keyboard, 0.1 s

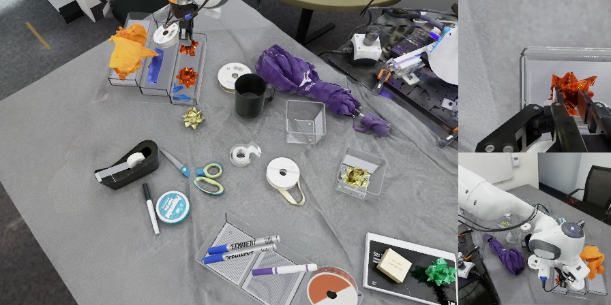R -119 735 752, -1 100 0, -7 0 -100, 20. Camera 777, 0 89 46, 100 0 0

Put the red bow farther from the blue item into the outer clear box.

> d1 r15 s2 q1 x20
